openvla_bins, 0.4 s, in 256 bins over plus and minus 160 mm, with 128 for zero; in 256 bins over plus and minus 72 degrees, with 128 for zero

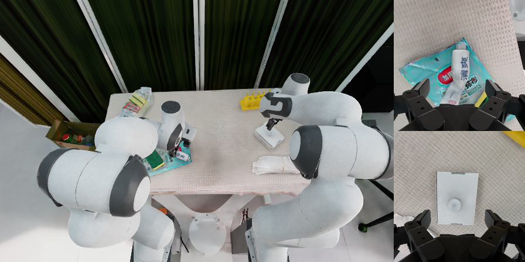R 393 -36 1125, 1 50 87, 76 -57 32, 82. L -89 80 1084, 1 51 86, -34 81 -48, 84. Camera 1098, -1 -49 -87

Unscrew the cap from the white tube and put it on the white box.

128 122 116 128 128 128 254 129 118 118 128 128 128 254
